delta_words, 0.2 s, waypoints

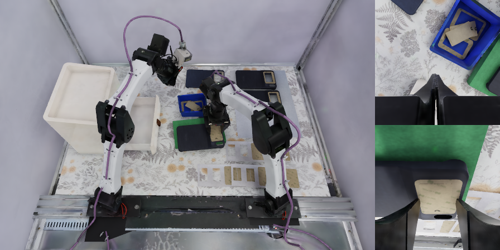R 111 895 497, -1 100 3, 99 0 12, 51. L -69 776 668, 49 79 36, 57 2 -82, 0. Camera 951, -1 86 51, 100 1 0

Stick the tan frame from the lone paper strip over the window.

R close 6
